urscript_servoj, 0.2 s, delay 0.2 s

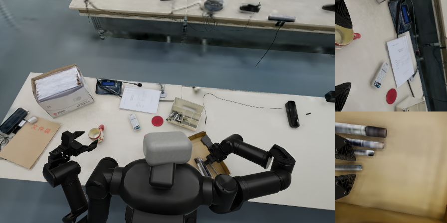R joints 113 -110 -79 -121 -96 56 -30, 244 -286 17, 2 3 -100, 63 -78 -1, 24. L joints 33 8 61 -141 0 44 -77, 270 447 238, 76 -30 -58, -39 -92 -4, 92. Camera -86 -15 1304, 47 3 -88, 10 -99 2
servoj([1.9737, -1.9167, -1.3839, -2.1050, -1.6745, 0.9748, -0.5213]) # right
rq_move(189) # right
servoj([0.5723, 0.1414, 1.0640, -2.4595, 0.0079, 0.7699, -1.3412]) # left
rq_move(0) # left

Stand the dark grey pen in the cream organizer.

servoj([1.9689, -1.9208, -1.3848, -2.0987, -1.6831, 0.9843, -0.5216]) # right
rq_move(255) # right
